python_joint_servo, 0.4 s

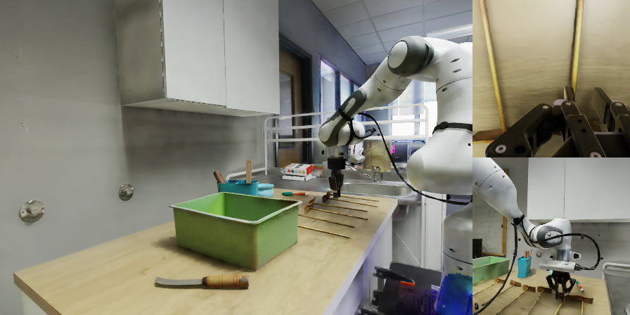R joints -74 16 30 -116 -12 131 -37, 417 -425 37, 1 -1 -100, 2 100 -1, 27. Camera 75 786 292, 59 -81 -6, -81 -59 -4
arm.servo_j([-1.290, 0.285, 0.520, -2.021, -0.201, 2.279, -0.648])
arm.gripper.move(0.027)

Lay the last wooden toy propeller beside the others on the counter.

arm.servo_j([-1.314, 0.114, 0.532, -1.905, -0.070, 2.012, -0.747])
arm.gripper.move(0.070)
